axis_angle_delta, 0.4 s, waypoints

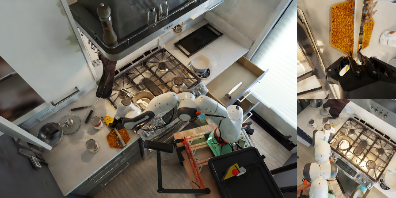R 286 767 34, -12 39 -91, -28 87 41, 27. Camera -321 627 1531, 47 -11 -88, -24 -97 0

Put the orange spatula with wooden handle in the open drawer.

position: 0.0 0.0 -0.1; rotation: -0.62 0.24 -0.75 0.1; gripper: 0.0
